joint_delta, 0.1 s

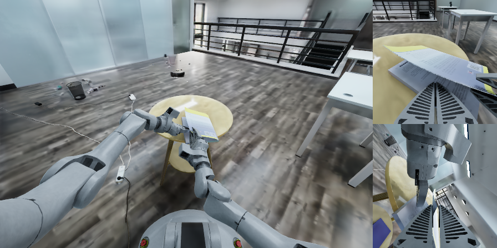R joints -64 -12 -45 -86 -41 -26 -27, 519 -7 80, 99 13 1, 5 -46 88, 14. L joints 35 16 25 -64 -3 30 -42, 591 19 28, 53 -62 -58, -76 -65 -1, 0. Base. Camera -112 26 584, 81 0 -59, 1 -100 0

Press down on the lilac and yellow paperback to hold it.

R500504501510501506490494 L500499501504500496501501 B500500500
